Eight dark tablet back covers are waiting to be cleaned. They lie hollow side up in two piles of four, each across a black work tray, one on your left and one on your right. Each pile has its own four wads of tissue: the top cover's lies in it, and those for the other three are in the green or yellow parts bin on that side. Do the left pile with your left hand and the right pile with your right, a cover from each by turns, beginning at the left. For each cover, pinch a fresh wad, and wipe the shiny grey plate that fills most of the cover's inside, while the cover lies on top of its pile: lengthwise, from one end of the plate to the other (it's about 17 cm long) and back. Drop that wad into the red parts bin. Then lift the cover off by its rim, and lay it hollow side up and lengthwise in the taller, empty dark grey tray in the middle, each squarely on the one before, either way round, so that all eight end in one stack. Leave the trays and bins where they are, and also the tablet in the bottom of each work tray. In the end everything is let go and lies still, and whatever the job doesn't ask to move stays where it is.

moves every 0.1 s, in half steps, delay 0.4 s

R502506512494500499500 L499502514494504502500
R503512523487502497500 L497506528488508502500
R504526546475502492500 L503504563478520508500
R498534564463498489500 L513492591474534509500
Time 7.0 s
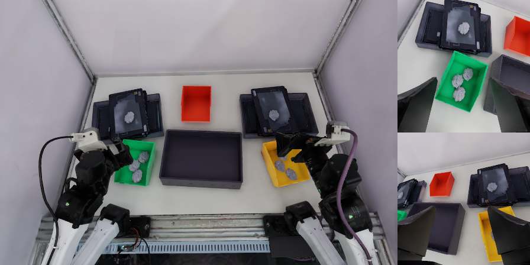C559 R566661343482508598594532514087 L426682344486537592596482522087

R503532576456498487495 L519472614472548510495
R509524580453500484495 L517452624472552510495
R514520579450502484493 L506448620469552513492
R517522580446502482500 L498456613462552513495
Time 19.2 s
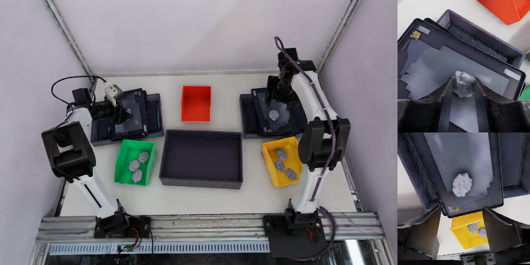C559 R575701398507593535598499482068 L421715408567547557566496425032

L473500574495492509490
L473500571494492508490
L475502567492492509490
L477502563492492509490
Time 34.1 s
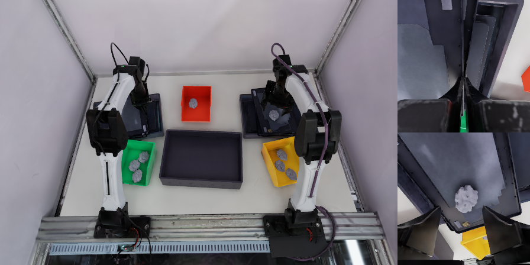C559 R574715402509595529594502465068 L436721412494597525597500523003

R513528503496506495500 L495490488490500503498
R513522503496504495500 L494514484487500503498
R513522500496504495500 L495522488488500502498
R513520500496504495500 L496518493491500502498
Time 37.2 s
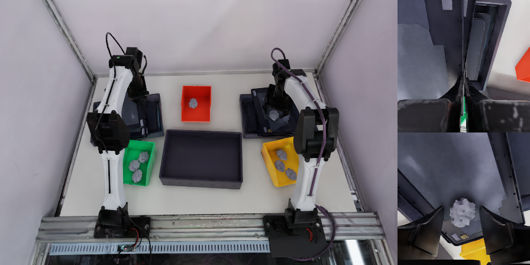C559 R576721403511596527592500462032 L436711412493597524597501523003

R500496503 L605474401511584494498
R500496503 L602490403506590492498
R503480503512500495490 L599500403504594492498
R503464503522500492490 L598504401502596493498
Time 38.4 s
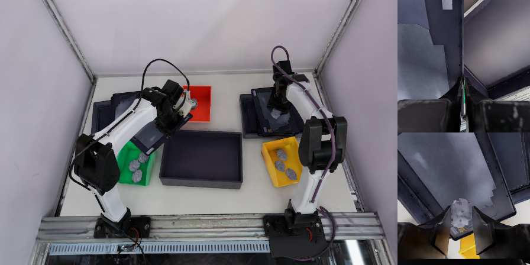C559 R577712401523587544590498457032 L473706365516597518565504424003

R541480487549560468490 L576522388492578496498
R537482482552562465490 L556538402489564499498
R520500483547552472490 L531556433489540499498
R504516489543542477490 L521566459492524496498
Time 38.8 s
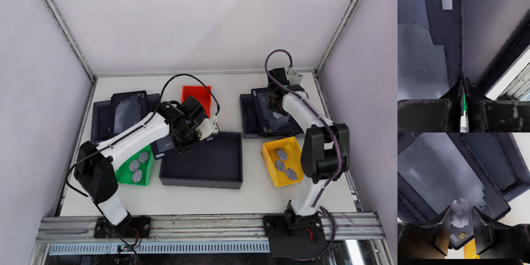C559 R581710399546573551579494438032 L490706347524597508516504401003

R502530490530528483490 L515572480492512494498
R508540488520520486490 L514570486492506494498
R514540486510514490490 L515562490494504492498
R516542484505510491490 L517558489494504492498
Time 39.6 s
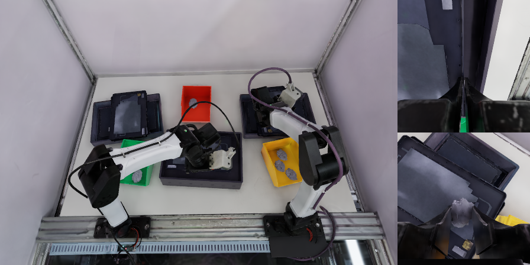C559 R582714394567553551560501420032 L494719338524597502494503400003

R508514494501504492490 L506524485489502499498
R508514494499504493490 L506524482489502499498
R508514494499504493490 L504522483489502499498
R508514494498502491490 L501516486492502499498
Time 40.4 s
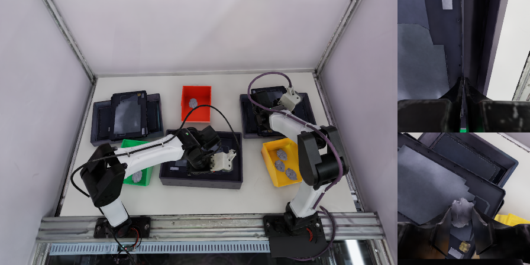C559 R583717393569552550558501419032 L496723337526597499493500400003

R503510497
R502510496
R500510497
R500510497
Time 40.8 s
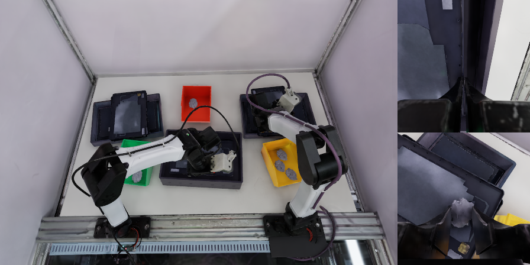C559 R583717393571550550558500419032 L496723337526596497493499400003

R500510497
R500510497 L499504498
R500510497 L497508497
R497510497 L499512496501502502498
R497510497 L500514497
R499510496 L503514497
R500510497 L504514499
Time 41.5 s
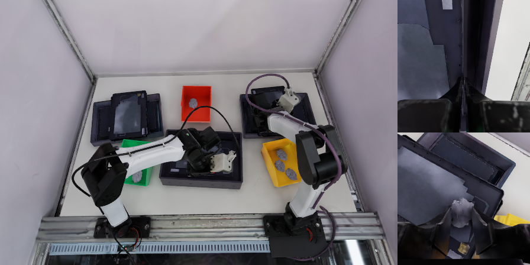C559 R583717393571549550558500418032 L495724336526597497492499400003

R497510497 L504510499
R497510497 L506504501
R497510497 L506504501
R499510496 L506504501
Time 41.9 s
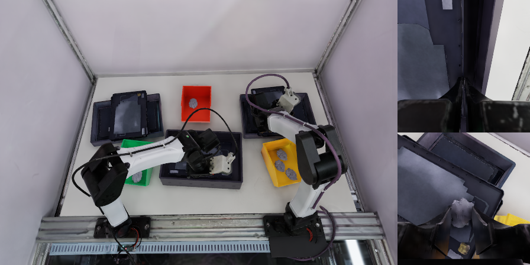C559 R583717393571549550558500418032 L495726336525597497492499400003

R497510497 L506504501
R497510497 L504502502
R497510497 L501502502
R499510496
R497510497
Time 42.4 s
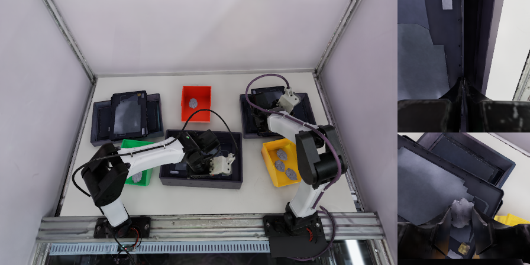C559 R583717393571549550558500418032 L495727336526597497492499400003

R497510497 L498504501
R497510497 L498506501
R497508497 L497508500
R497508497 L497510500
R497508497 L500500500
R497508497
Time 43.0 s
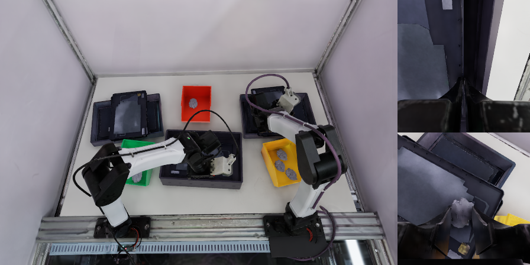C559 R583717393571549550558500418032 L496727336526597498491500400003

R497508497
R497508497
R497508497 L500500500500500500514
R497508497 L500500500500500500509
R497508497 L500500500500500500508
R497508497
R497508497
R497508497
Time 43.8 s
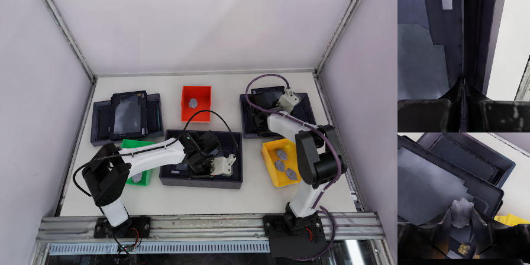C559 R583717393571549550558500418032 L496727335526597497491500400012

R497508497
R497508497
R497508497
R498500504 L498486501
R496492511 L498472501
R494492531 L500436500
R492492550 L500398500
R490492570 L484376500500492500500
R488488585505496506490 L463372496500482500500
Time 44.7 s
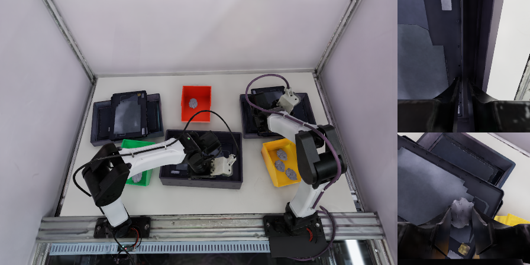C559 R583717393572549550558499418032 L496727335526597497491500400011

R484484591509496508490 L410402489500456500509
R481482593510496510490 L372428489499430498509
R480484595509496511490 L342456493502404496514
R478484593508494509490 L330482492500392497508
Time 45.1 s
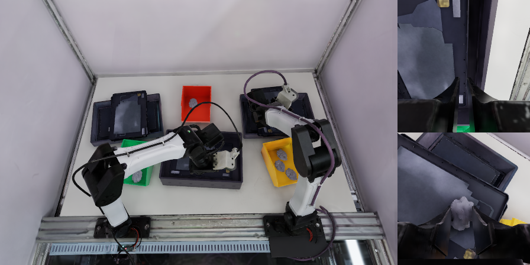C559 R583719398573550546557493418032 L498715337528596499492501400011

R479484590506494511490 L339496493499388496512
R480486589506494511490 L348500495502386493507
R482486588505494509490 L351500499504384492512
R482486585505494509490 L351500499504384492508
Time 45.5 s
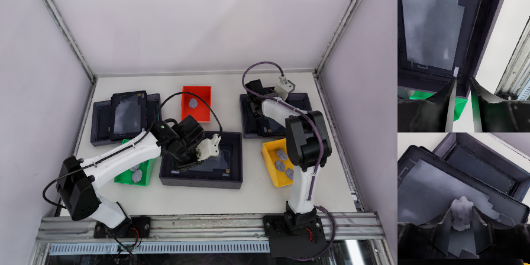C559 R582718411574549547556494417032 L475706337528595514534503406028

R481486583503492510490 L351502499504386492513
R482486582502492509490 L350510497502390493509
R482488579502494509490 L377536492497412497509
R485488572501494507490 L407558494493432498500
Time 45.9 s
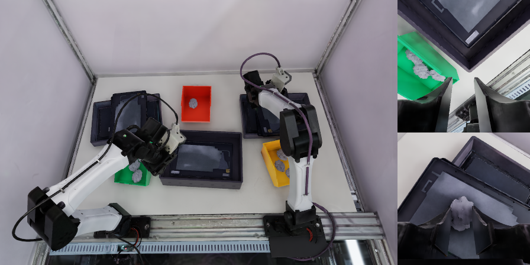C559 R581718421574548547556495417032 L456706338522593529574503433040

R486488553501494507490 L452566498492462499500
R489488537501494507490 L481562508496480498500
R491490515501494507490 L494536515502490499500
R493490504502494509490 L499516514506494498500
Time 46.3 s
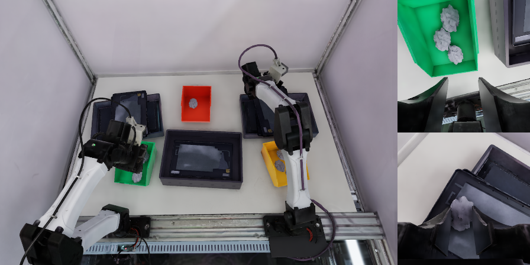C559 R580718433573549548556497417032 L435710338507593537598501478051

R495490481504494507490 L497502513506494498500
R495490460504494507490 L498500507504494499500
R499490439501494507490 L497500503502494499500
R500492422494494505490
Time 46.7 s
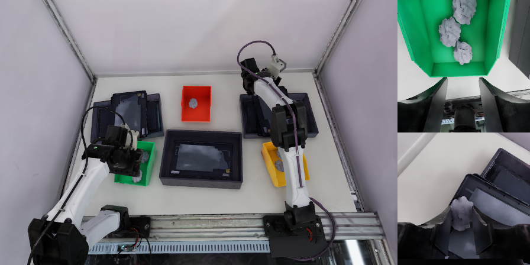C559 R580719435573549547556496417032 L433718338505594533599500483051

R500492415490494503490
R500492412488494502490
R500492409488494502490
R497492409488494502490
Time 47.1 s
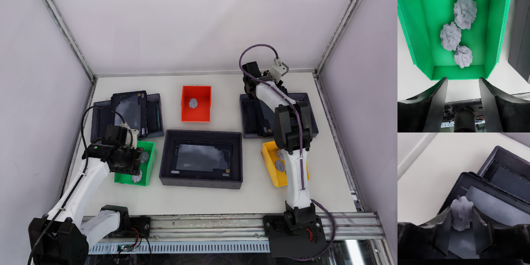C559 R581718430572547550556503417032 L433718340505594535599500485051

R499492408490494500490
R499492410490494500490
R499492410490494500490
R500492409489494499490
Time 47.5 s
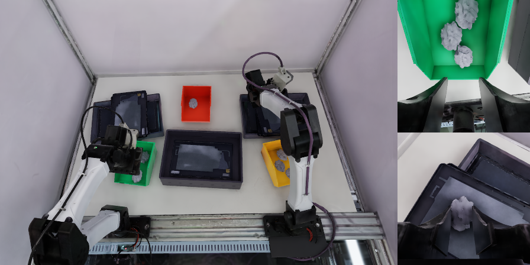C559 R582718419572548550556503417032 L433718339505594535599500486051

R500492409490494498490
R502492408490496498490
R503496412490496498490
R504500417490496498490
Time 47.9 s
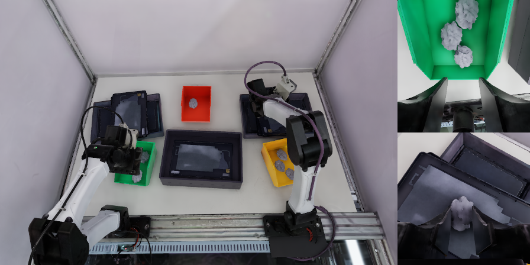C559 R583718406571549550556503417032 L433718339505594535599500486051

R505502431490498498490
R504506442489498496490
R503506459489498496490
R503504466488496495490
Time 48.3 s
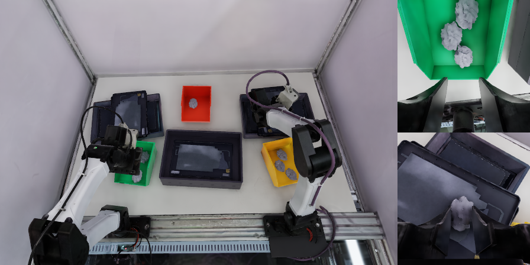C559 R583719397570549551557504418032 L433718339505593535599500486051

R503504466485496494490
R502504467483496496490
R502504467483496496490
R502504467483496496490
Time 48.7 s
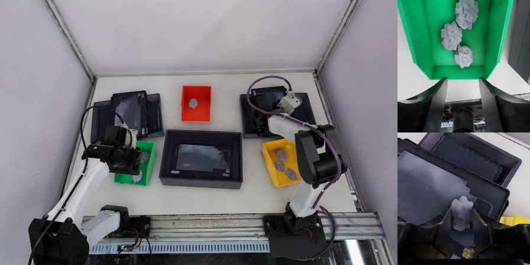C559 R583719394570548552556507417032 L433718339505593535599500486051

R503506469483496496490
R503506472485496494490
R503506479486496496490
R503504487490498498490
